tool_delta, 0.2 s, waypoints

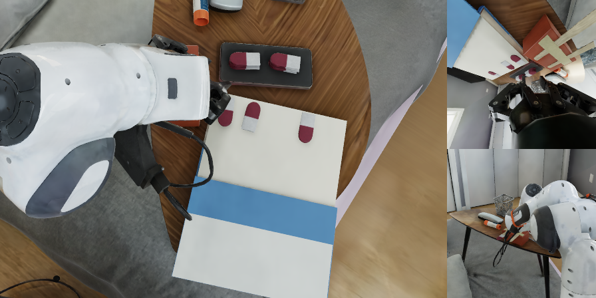R 0 558 266, 46 78 43, -64 -5 77, 42. Camera 629, 3 96 27, 100 -3 0

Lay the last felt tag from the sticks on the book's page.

R518536484513498513499
